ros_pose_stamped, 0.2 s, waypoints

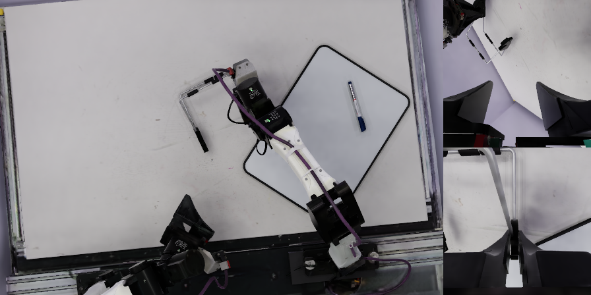R 431 -98 57, 42 19 -89, 32 -94 -5, 13. L 184 92 153, 61 -41 -68, -55 39 -74, 78. Camera 258 -9 1520, 5 -1 -100, -11 -99 0
right_pose: {position: {x: 0.4314, y: -0.0985, z: 0.0569}, orientation: {x: -0.959, y: -0.153, z: -0.228, w: 0.064}}
right_gripper: {position: 0.0126}
left_pose: {position: {x: 0.1840, y: 0.0916, z: 0.1531}, orientation: {x: -0.426, y: 0.810, z: -0.354, w: 0.191}}
left_gripper: {position: 0.0781}

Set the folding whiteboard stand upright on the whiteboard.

right_pose: {position: {x: 0.4320, y: -0.0946, z: 0.0745}, orientation: {x: -0.956, y: -0.151, z: -0.241, w: 0.074}}
right_gripper: {position: 0.0000}
left_pose: {position: {x: 0.1840, y: 0.0916, z: 0.1531}, orientation: {x: -0.425, y: 0.810, z: -0.355, w: 0.192}}
left_gripper: {position: 0.0786}
